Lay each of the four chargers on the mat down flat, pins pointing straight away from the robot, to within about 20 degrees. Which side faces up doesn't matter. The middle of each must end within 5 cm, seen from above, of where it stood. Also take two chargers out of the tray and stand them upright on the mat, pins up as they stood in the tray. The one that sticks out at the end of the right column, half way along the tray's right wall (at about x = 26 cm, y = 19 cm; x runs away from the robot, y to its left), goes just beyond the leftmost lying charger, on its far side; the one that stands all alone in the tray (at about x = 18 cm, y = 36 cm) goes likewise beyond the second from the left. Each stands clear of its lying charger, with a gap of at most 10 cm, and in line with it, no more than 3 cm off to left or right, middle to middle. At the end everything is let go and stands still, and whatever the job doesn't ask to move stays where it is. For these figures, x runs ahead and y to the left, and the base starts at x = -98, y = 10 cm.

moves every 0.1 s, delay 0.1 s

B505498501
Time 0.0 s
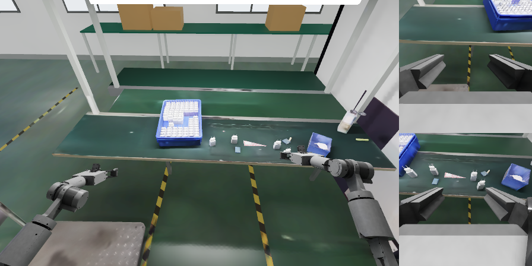C542 R614684413502566575600499498074e616639272 L382699401502567574600501497076e376641260 E500543

L499503497 B509496506
L499503497 B514494510
L499502498 B517492512
L500502498 B518491513
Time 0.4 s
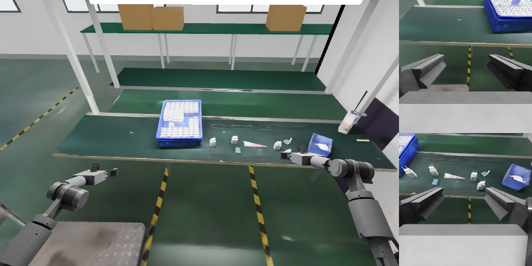C542 R614684413502566575600499498074e616639273 L382699402502567574600500498075e376641261 E500543

L500502498 B518491514
L499502499 B518491514
B518491515
B518491515
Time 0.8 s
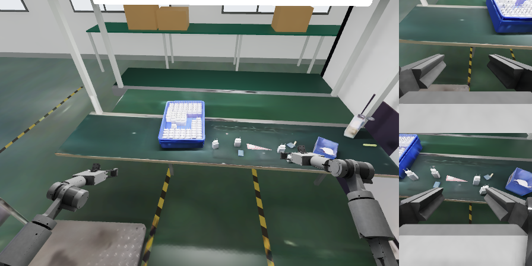C542 R616684412502566575600499499074e618639271 L384699400501567574600500498075e379641258 E500543

B519491514
B519491514
B519491514
B518491514
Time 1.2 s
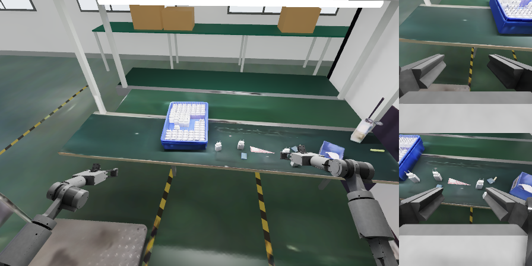C543 R616687413501566575600499500074e620642272 L384702397500567574600500499075e381644256 E500543

B518491515
B518491515
B518491515
B518491515
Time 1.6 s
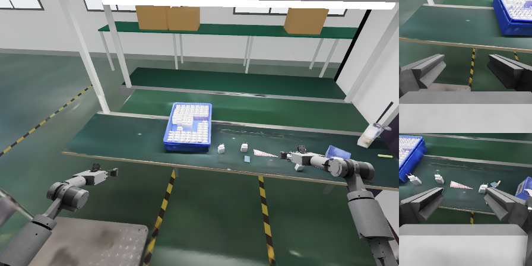C543 R613686413501566575600499500074e617641273 L382701399501567574600500499075e378643257 E500543

B518491514
B518491514
B518491514
B518491514
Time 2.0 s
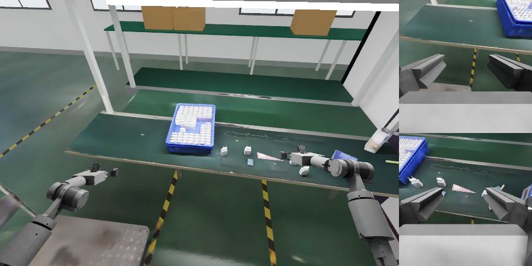C542 R615683412502566575600499498074e617638271 L383698400502567574600500498075e377640259 E500543

B519491515
B519491515
B519491515
B518491514
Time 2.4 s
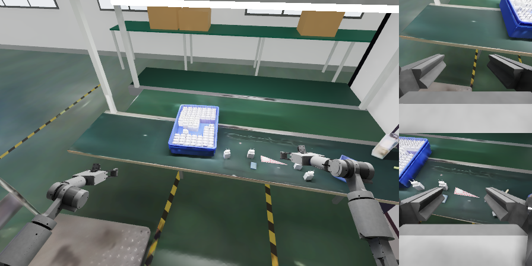C543 R614685415501566575600499500074e619640274 L383700399500567574600500500075e380642257 E500543

B518491514
B518491514
B518491515
B518491515
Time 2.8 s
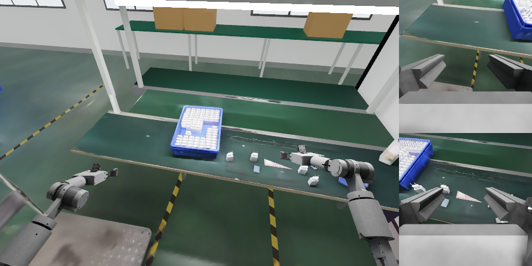C543 R613685412501566575600499499074e617641272 L381701398501567574600500499075e377642257 E500543

B518491515
B518491515
B518491515
B518491514
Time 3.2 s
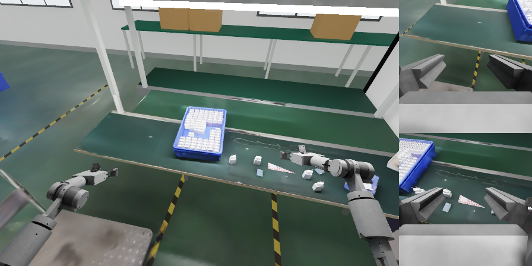C542 R608683414502566575600499499074e612638273 L377698401501567574600500498075e372640260 E500543

B518491514
B518491514
B518491514
B518491515
